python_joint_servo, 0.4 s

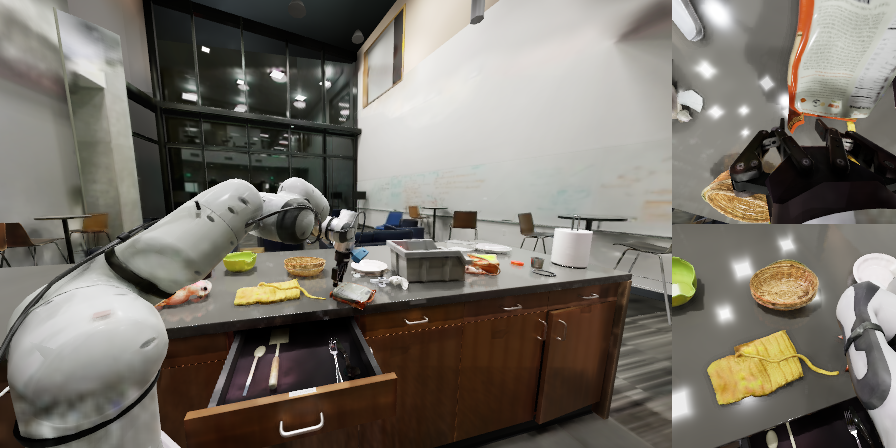R joints -7 55 10 -61 3 116 -94, 776 30 36, 1 18 -98, -100 -4 -2, 54. Camera -83 -387 436, 89 44 -13, 44 -90 -1
arm.servo_j([-0.120, 0.953, 0.180, -1.070, 0.047, 2.016, -1.649])
arm.gripper.move(0.054)

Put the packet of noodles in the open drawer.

arm.servo_j([-0.110, 0.996, 0.177, -1.041, 0.042, 2.045, -1.651])
